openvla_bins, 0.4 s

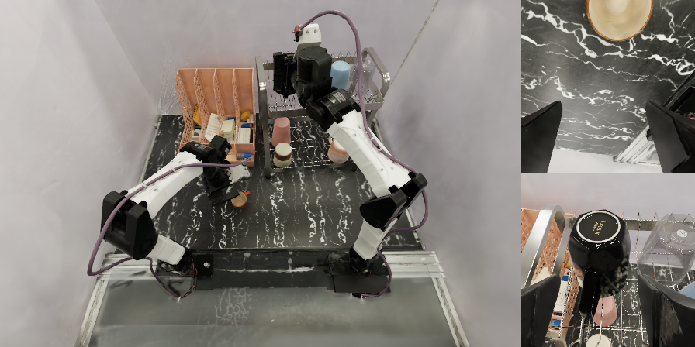R 95 -301 659, -13 -78 61, 99 -12 5, 82. L -160 73 811, 17 46 87, 35 80 -49, 88. Camera 849, -3 -51 -86

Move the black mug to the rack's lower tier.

134 112 142 128 130 130 255 128 128 128 128 128 128 254
